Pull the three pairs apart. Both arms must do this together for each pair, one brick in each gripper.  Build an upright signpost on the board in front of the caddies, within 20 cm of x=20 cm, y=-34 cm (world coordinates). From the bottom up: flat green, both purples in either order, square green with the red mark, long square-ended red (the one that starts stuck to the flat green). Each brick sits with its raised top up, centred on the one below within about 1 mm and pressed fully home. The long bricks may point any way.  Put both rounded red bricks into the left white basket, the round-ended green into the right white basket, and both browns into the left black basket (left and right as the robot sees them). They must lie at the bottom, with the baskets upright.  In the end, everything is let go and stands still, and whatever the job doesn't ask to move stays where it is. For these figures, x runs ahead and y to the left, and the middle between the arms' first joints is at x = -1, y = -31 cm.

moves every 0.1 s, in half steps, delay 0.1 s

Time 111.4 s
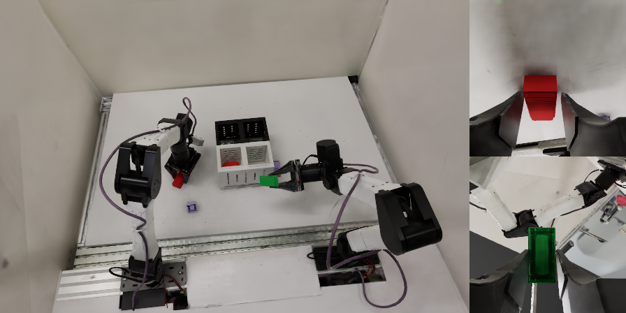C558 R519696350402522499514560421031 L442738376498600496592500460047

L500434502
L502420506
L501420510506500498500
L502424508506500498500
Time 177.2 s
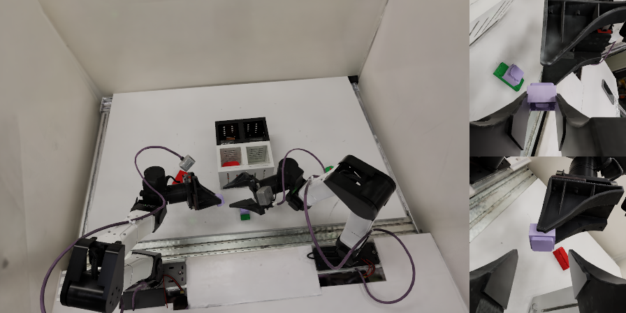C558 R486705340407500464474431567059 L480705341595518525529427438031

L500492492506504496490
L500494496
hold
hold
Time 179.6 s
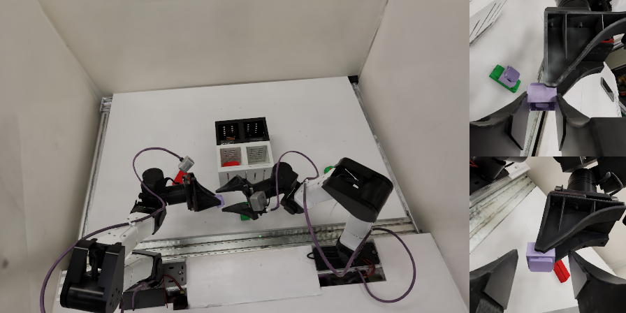C558 R481702335407499463475429565059 L480703340596515523527429435031

R496518508496504496500
R498518508496504496500
R498518508496504496500
R498516506496504496500
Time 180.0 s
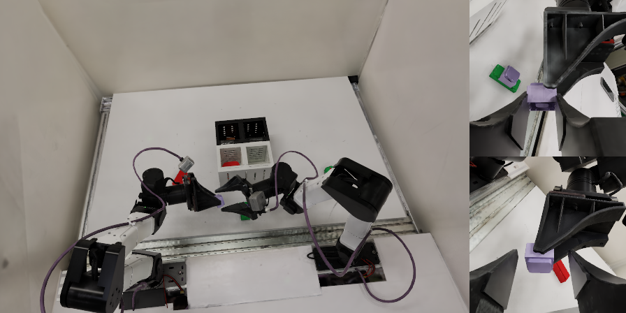C558 R480703336407499464475429566059 L480704340596515523527429435031

R498510504
hold
hold
hold
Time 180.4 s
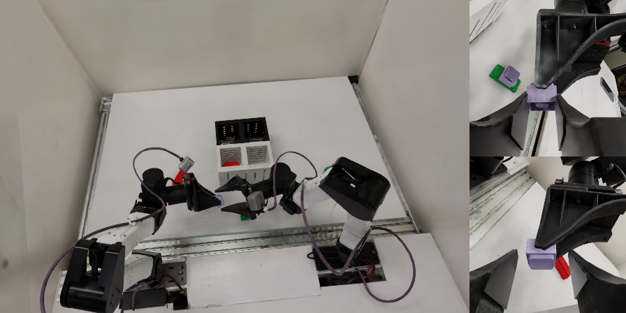C558 R480704336406500465476430567059 L480704340596515523527429435031

hold
R500500498498498500460
R500500498500498500460
R500500498500498500470
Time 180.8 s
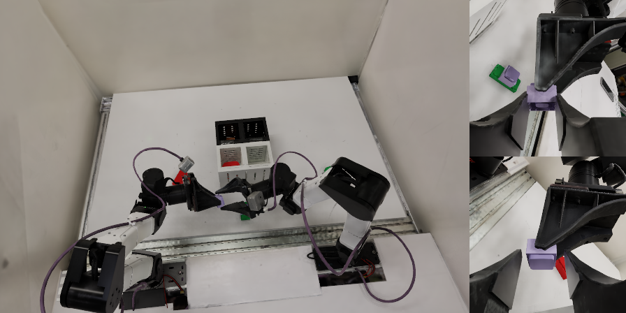C558 R480704336406500465475430567041 L480704340596515523527428435031

R500498498500498502490
R500500498500498500490
R500498498500500500490
hold
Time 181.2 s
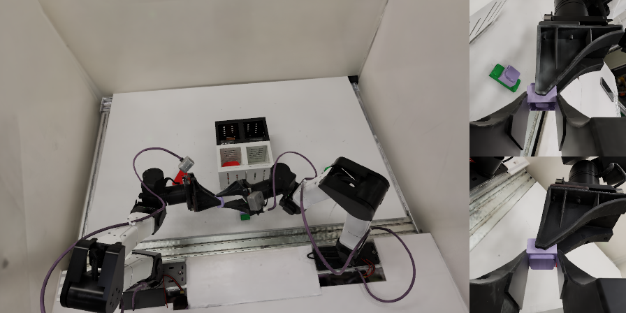C558 R480705336406500465475430567031 L480704340596515523527428436031

hold
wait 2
L500498500500502500517
L500498500500502500517
L500498500500502500515
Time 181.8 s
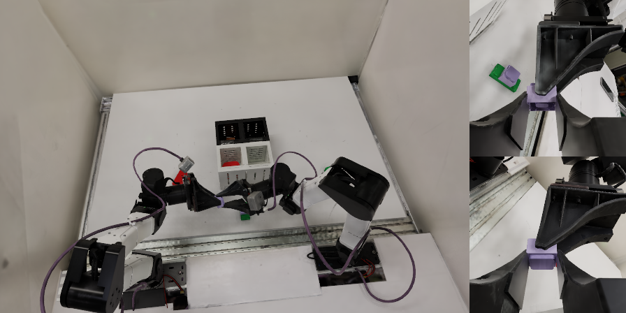C558 R480705336406500465475431568031 L480704340596515523527428436039

R502496502
R502494502 L500496500
R502494502 L500496500
R502494502 L500494502
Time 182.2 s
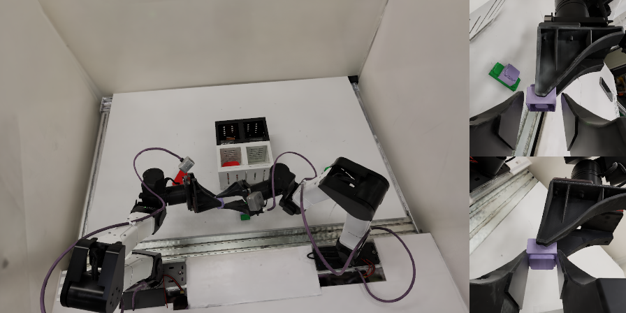C558 R480705336406500465474431568031 L480704340596515523527427437047

R502494502 L500494502
R502494502 L500494502
R516494507 L500494504
R529494514 L500494504
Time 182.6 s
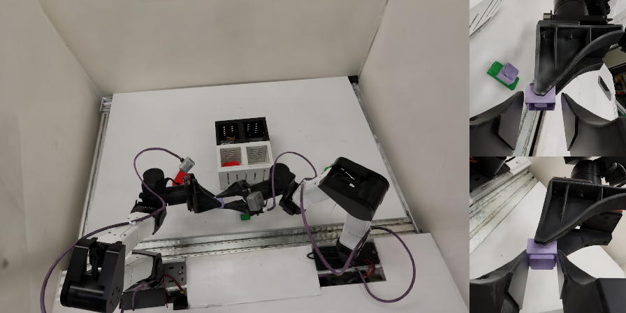C558 R480705336406500465474431568031 L480704339596515522526427437047

R537498516502502498490 L494494504
R543506514500504492490 L490492503
R536514506495508476490 L482492499
R530524500492514462490 L478492495
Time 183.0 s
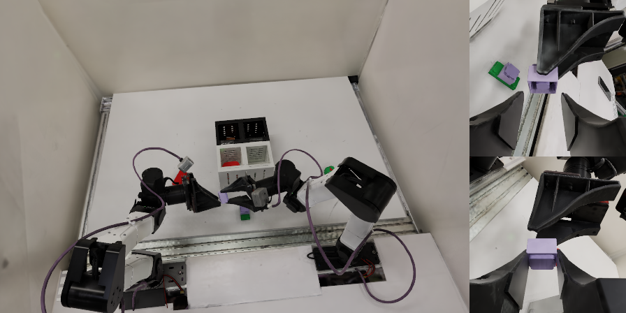C558 R484703339405501468477430568031 L479704340596515523526427437047

R526536501487520449490 L474490493
R522548509485526441490 L474488491
R517562513482528435490 L470472502500500508500
R520572509480528431490 L465454510495496514500
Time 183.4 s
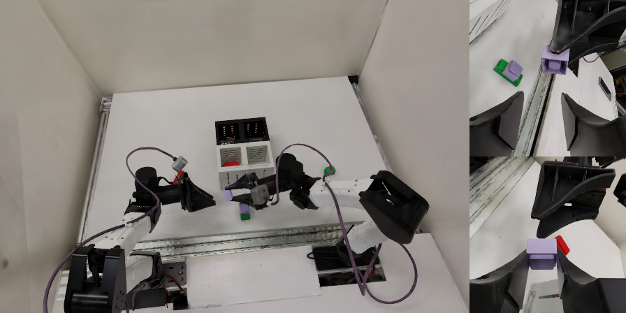C558 R487700340404515476473435571031 L475703340596515524527427437047

R526574509482528431490 L463438522491494520508
R530566508484528431490 L461440520485492521508
R532558508486528433490 L461454514477492523510
R534550508486528435490 L459466514471490524505
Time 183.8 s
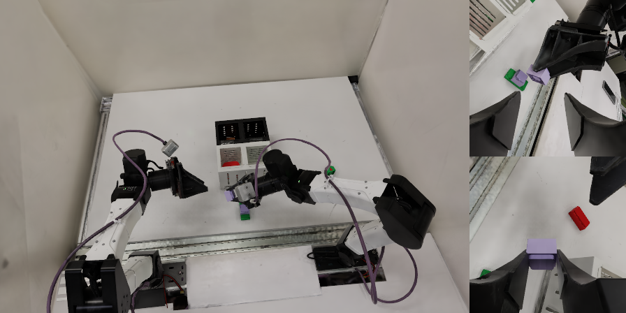C558 R488706342409540487466449579031 L469689347594521529535432436055

R536548508488528435490 L459470516468488526507
R536550506486530435490 L459466516470488528500
R536558506484530433490 L459462516472486529500
R538564504482532433490 L457460516472486529500
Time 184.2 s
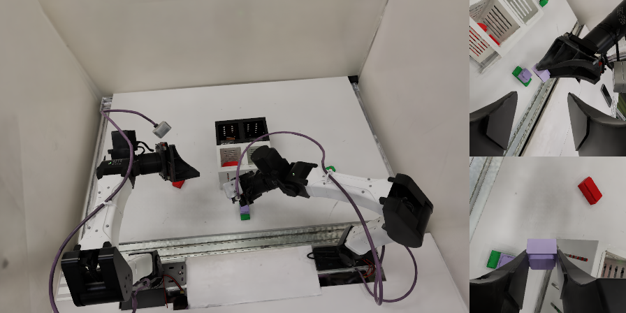C558 R490706344420561496465459584031 L463679353589533532546431444062

R540560504482532433490 L457460518472486529500
R540554502482532435490 L457462518472488529500
R536544500485524449490 L468480506477490523500
R536542498485526449490 L480502491481494515500
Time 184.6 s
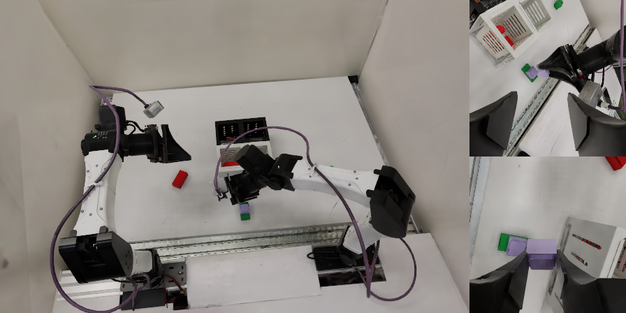C558 R492711346439579502467472590031 L457668360582545535557433452062

R538542498485526447490 L489518479483496509500
R534538500485528441490 L495518482488498505500
R534540500485530439490 L495514490492500506500
R542542496484532435490 L496510492496500504500
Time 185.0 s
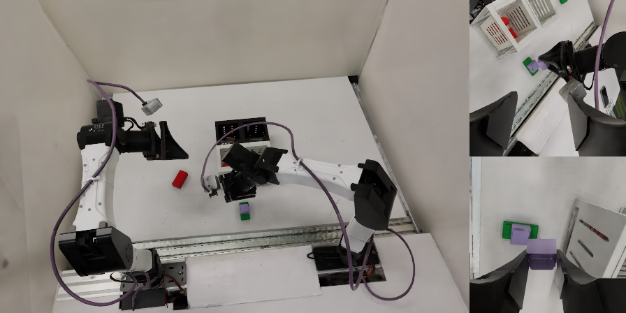C558 R494713347456590505473482595031 L456668359580550533560432457062

R546542493484532435490 L496510494
R547538491484532435490 L496508498
R547538487484532433490 L498506498
R543540480487524447490 L498504498
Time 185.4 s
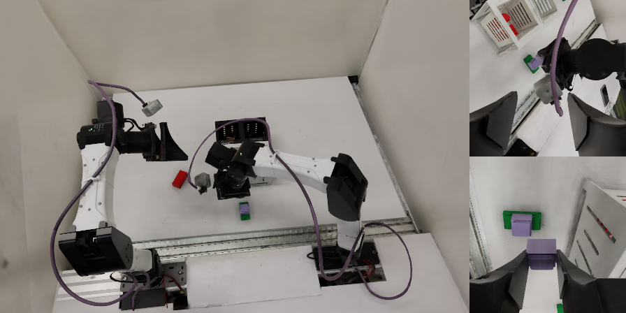C558 R495716349480598504483492598031 L456669358579551533561433458062

R538542474488516459490
R538540472492510471490
R527536475493506480490
R521540479493504482490
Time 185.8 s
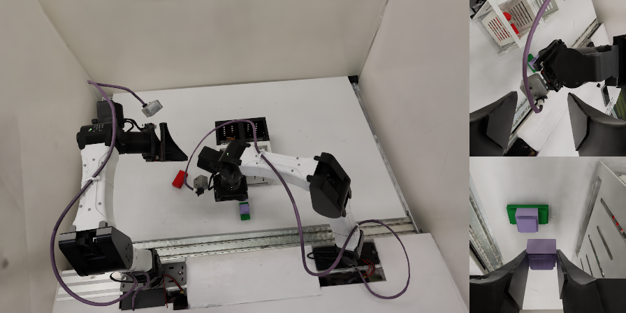C558 R497719347493600502490497599031 L455669358579552533561433458062

R521544479493504482490
R519546479493504484490
R519548481495502484490
R517542485495502486490
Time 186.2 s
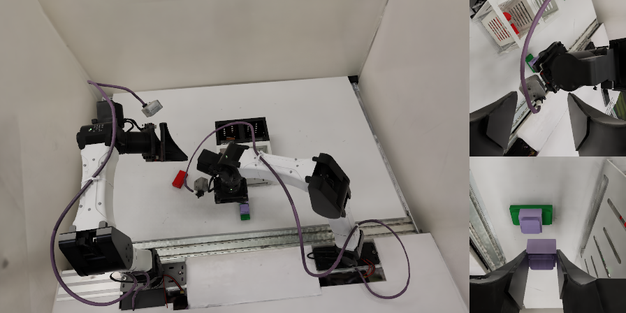C558 R497720346495600502490498600031 L455669358579552533561433458062

R515536487495502486490
R513532489495502488490
R515532489495502488490
R515532489495502488490
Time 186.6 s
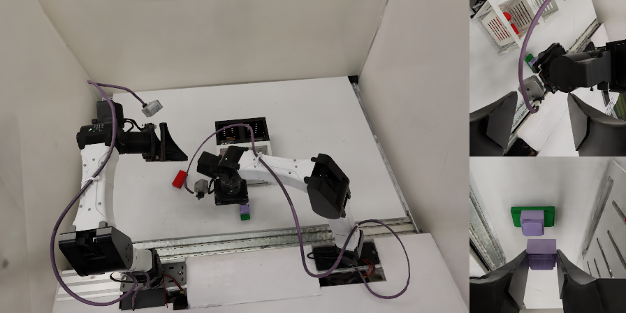C558 R497721345495600502491498600031 L455669358579552533561433458062

R517532489495502486490
R517528489495502488490
R512518493497500490490
R510506495
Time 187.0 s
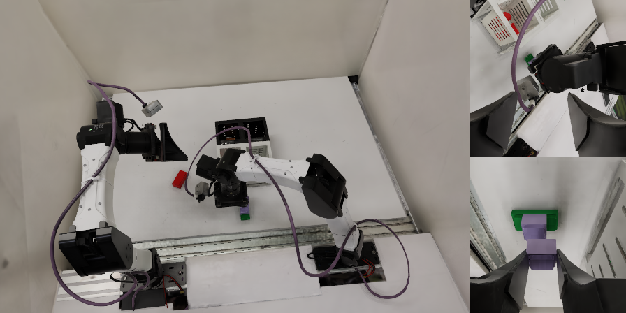C558 R498725344500600500491500600031 L455670358579552532561433458062

R504496498
R502494500
R502494500
R500496500
R500496500
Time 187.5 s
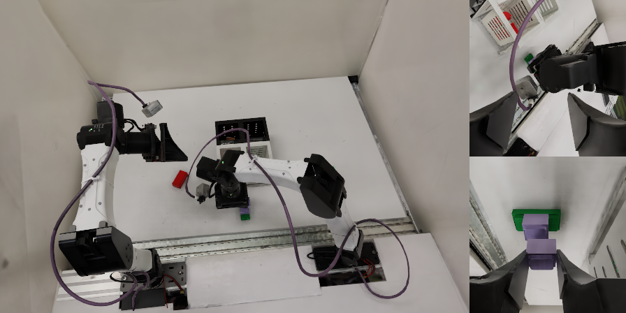C558 R499726344501600500491500600031 L455670358579552532561433458062

R498496502
R498496502
R498496502
R498496502
R498496502
R496500500
R494502498
R494506496
R492508494
R494510494
R494514492
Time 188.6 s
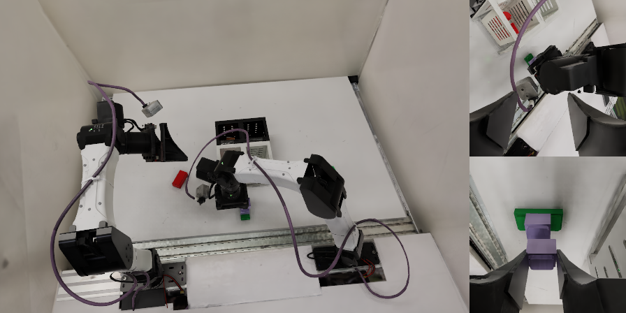C558 R499726343502600500491501600031 L455670358579552532561433458062

R496516494
R496518492
R498518494
R500518496
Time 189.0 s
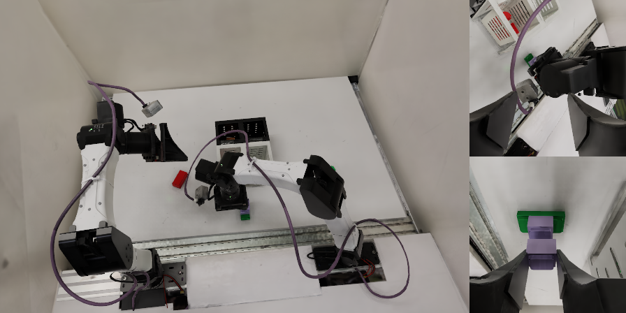C558 R498726342501600500490500600031 L455670358579552532561433458062

R500516498
R500514498
R500514498
R502514498
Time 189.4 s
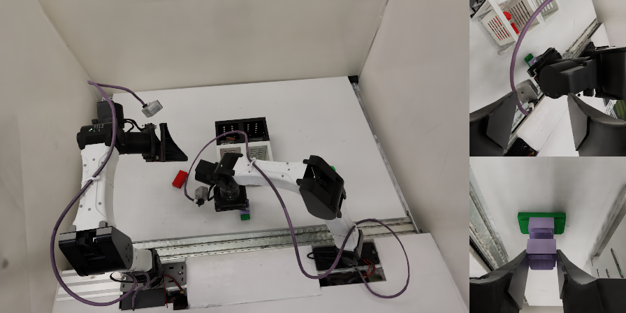C558 R498727342501600500490500600031 L455670358579552532561433458062

R502514498
R500510498
R498506500
hold
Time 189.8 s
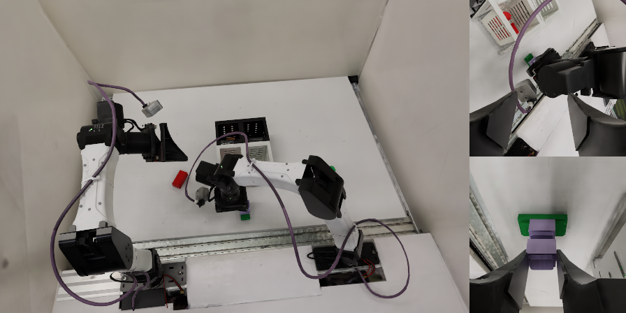C558 R499728342501600500491500600031 L455670358579552532561433458062

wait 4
R502504498
R502508498498500498490
R504514498498500496490
R504516498496500494490
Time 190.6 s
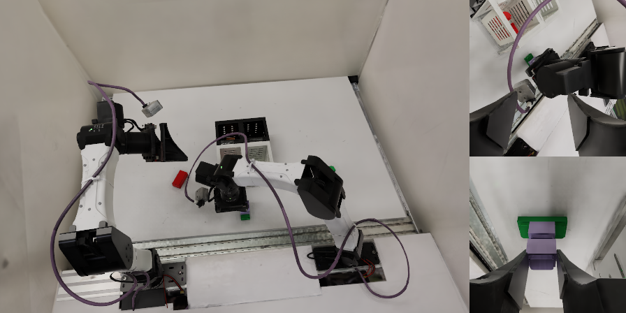C558 R498729342502600500491500600031 L455670358579552532561433458062

R504516498496500494490
R504514498
R504514498
R504514498498500496490
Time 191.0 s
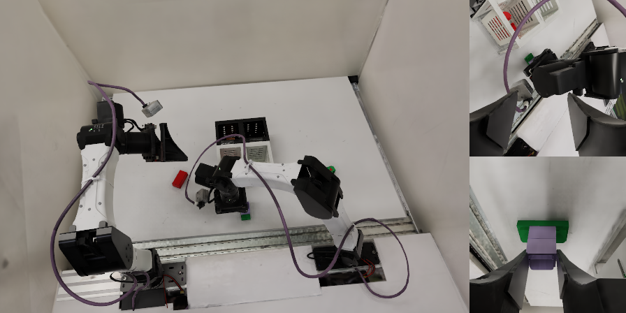C558 R499731342504600499491501600031 L455670358579552532561433458062

R504520496
R506524494498500498490
R506526494
R506526496
R506524496
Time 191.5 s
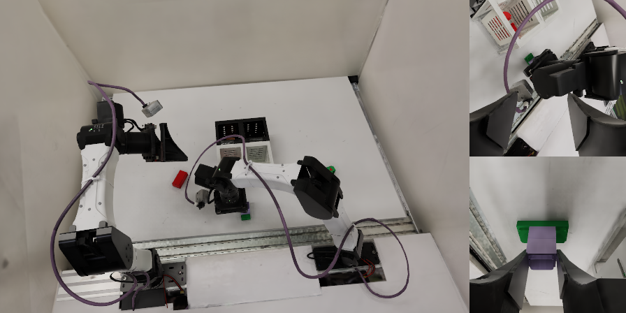C558 R499731342504600500491500600031 L455670358579552532561433458062

R506524496
R506524496
R506524496
R506524496
R506524496
R506524496
R506524496
R506524496
R506524496
R506524496
R506524496
R502512498498500500517
R500498500500500500517
R498498502500500500515
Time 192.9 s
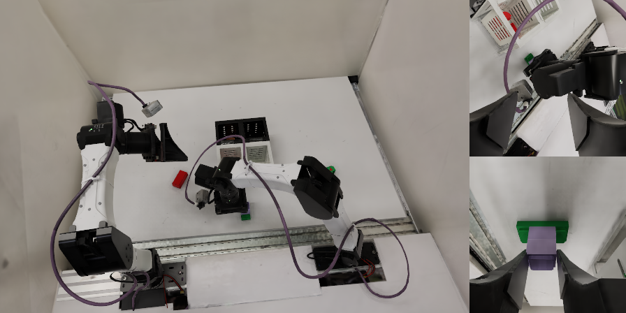C558 R499731342504600500491500600039 L455670358579552532561433458062

R498494502
R496472500
R496452500
R494440502
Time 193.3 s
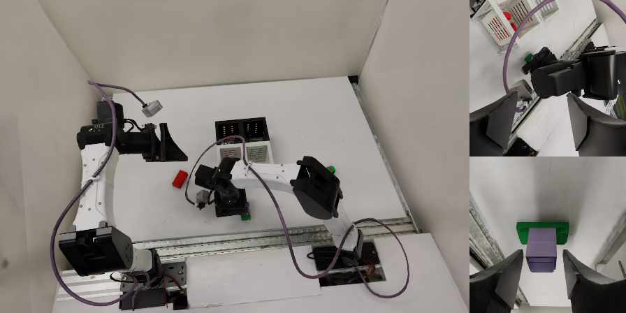C558 R499731342504600500491500600047 L455670358579552532561433458062

R498434500
R504442496
R510450495
R536450496504512508500
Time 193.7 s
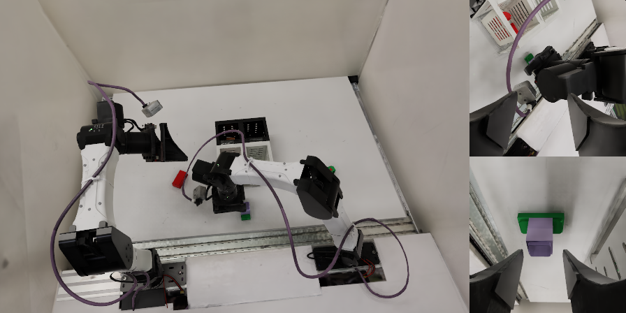C558 R497725342504600500491500600047 L455670358579552532561433458062

R562446497511524519500
R560448499511524521500
R553442511516526529500 L530510498494508502500
R539452524520528533500 L558518495488518501500
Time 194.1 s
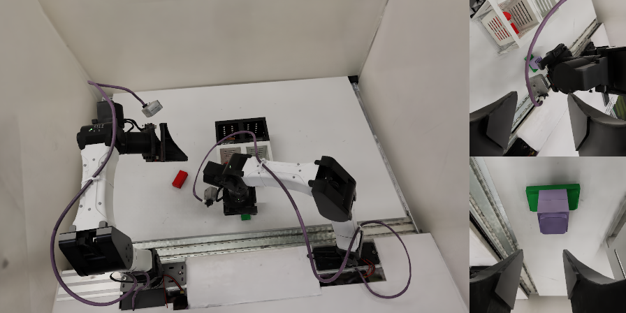C558 R507722339503600501498499600047 L455670358579552532561433458062

R549474523518530529500 L576526494484524501500
R559482521518532529506 L588536495478526501500
R553480527520532533506 L584540503476524503500
R548480529522532533505 L582538505478522505500
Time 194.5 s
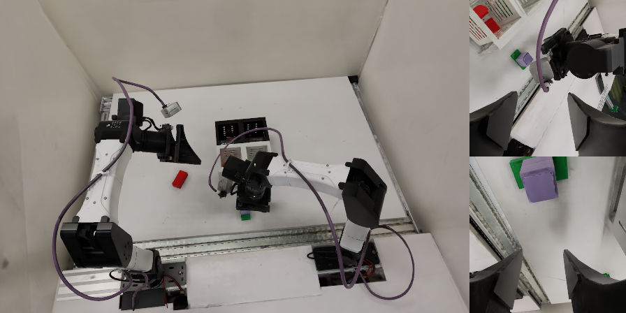C558 R516720340494600507511493599050 L467672356583552518554429454062

R546478535522532533500 L584536503480524505500
R546482537522532533500 L586528505482524505500
R546486537522532531500 L584520507486524505500
R550486539522532531500 L586518507488524503500
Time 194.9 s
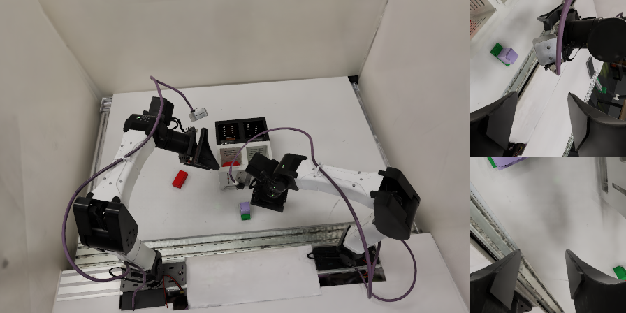C558 R526720343485597516527488596053 L480679354584553499548424456062

R548484541524530531500 L588520505486524503500
R546484543522530531500 L586520503486524503500
R548486545522530531506 L590520501484526501500
R547486547522530531506 L590520497482528501500
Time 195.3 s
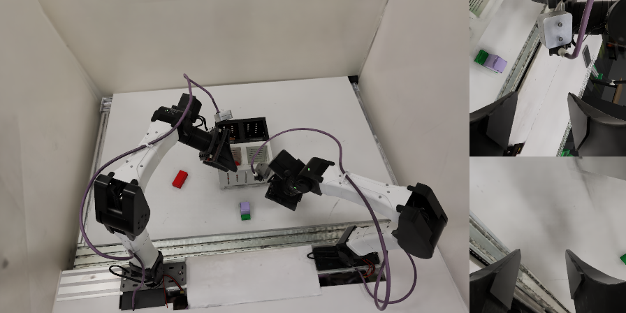C558 R536720346478594527543485589053 L493683355582554484543421456062

R546488545522528529505 L587516491480526501500
R549486549524528531500 L583520483482522501500
R553484555526528534500 L578524472486516501500
R541484548522520529500 L559516475490510499500
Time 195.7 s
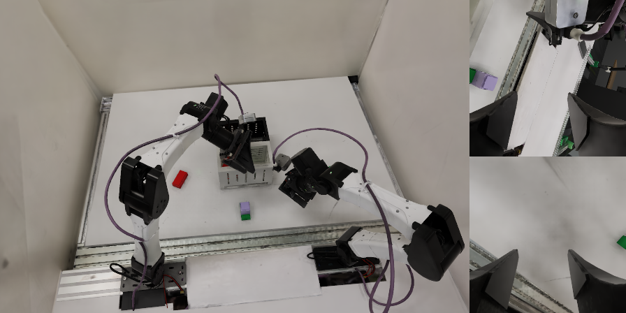C558 R547721351475589538561484578058 L506688354579553469537418457062

R541484554524518529500 L541506486494506500500
R541484558526516530500 L522504497
R535486554525514527500 L512504503
R545482561529516528500 L510502505
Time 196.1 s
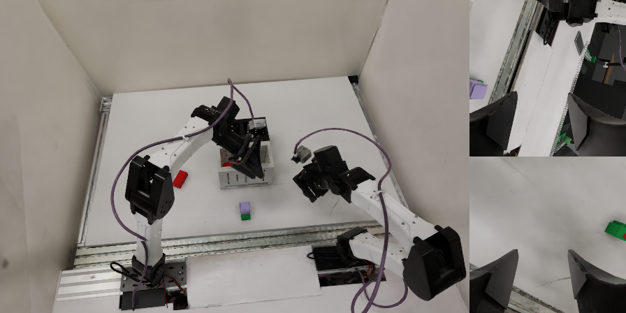C558 R557722357473583548576487564059 L511689351578552465536417457062

R542478568531516528500 L510500503
R534478564531512526500 L510498503
R542478570531514526500 L508498502
R538478572531512524500 L506498500
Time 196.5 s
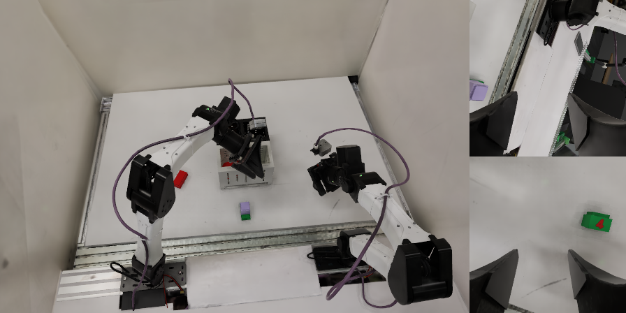C558 R567723364473577558586492550059 L511690352578552465536417458062

R540480572531512524500 L504498496
R536486568529510520500 L502498494
R525486561527506516500 L500500494
R517484555527504514500
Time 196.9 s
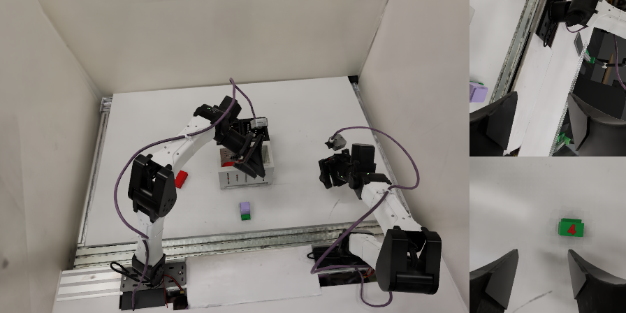C558 R574724371473570566592498540059 L512689352578551465536417458062

R515482549525502511500
R514482543524504509500
R512480539522502509500
R508482535520502507500
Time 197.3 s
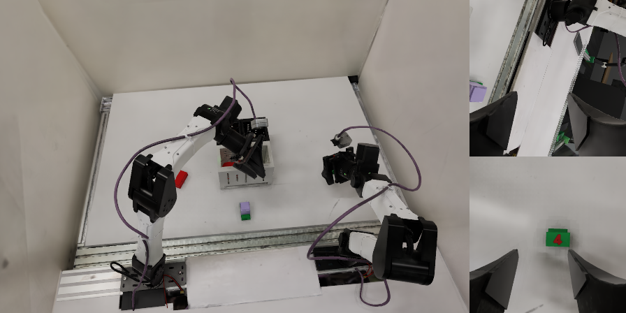C558 R577725375473566570593499536059 L512689352578551464536417458062

R510484531518502507500
R510484531516502507500
R510484529516502507500
R507482524516500505500
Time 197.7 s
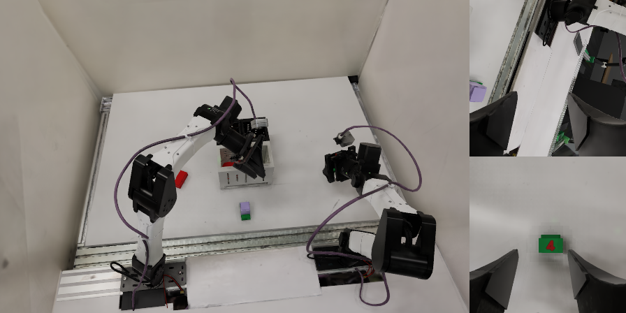C558 R579726377474564572594500534059 L512689352578551464536417458062

R503480520516498505500
R499478516514498503500
R499480514512498503500
R499482514512498503500
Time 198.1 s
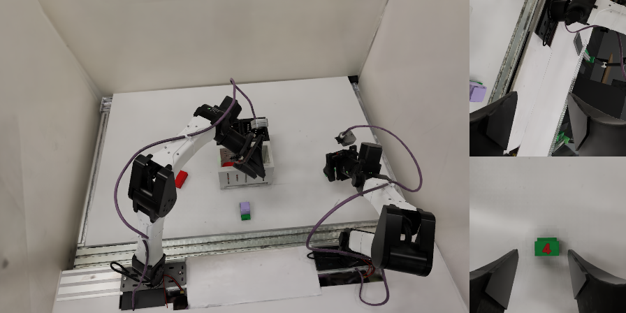C558 R580726379474562574595501533059 L512689352578551464536417458062

R499482514512498503500
R499484512510498503500
R500486508508498502500
R500490504
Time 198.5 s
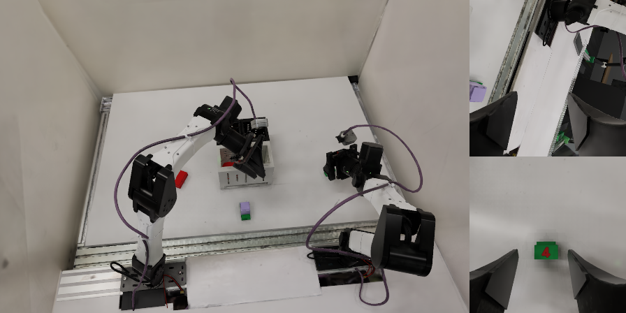C558 R579725380473560575594501533059 L512689352578551464536417458062

R500494502
hold
hold
hold
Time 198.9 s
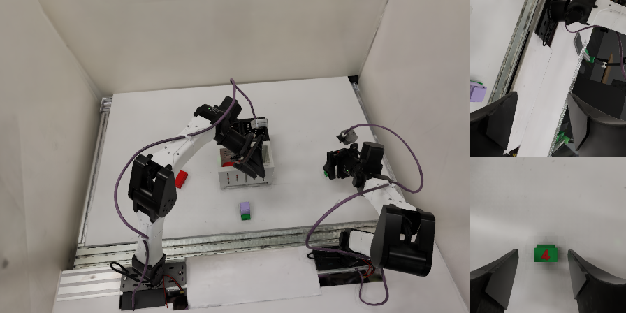C558 R579724380472558576594501534059 L512689352578551464536417458062

hold
R502508500
R502518500
R502526502
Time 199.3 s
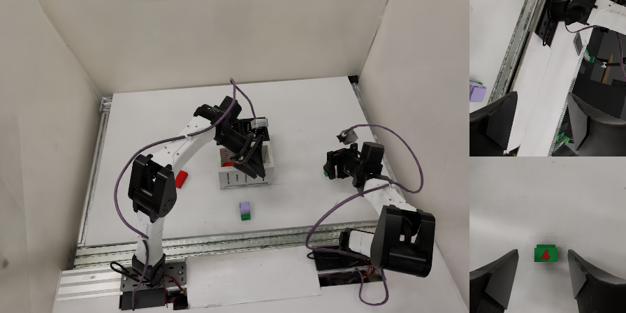C558 R579724380472558577594501534059 L512689352578551464536417458062

R504530504
R504532504498502498500
R504532504
R504528504
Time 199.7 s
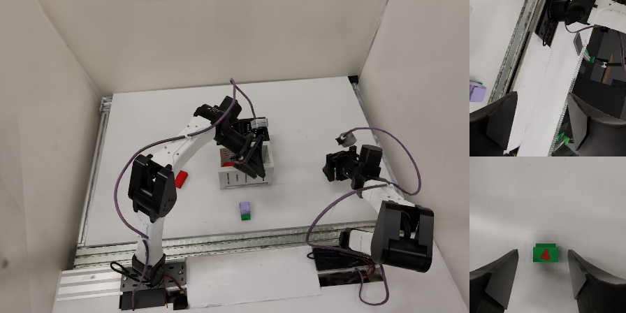C558 R579727380472558576594501534059 L512689352578551464536417458062

R506526506
R506524506
R504524506
R504524504
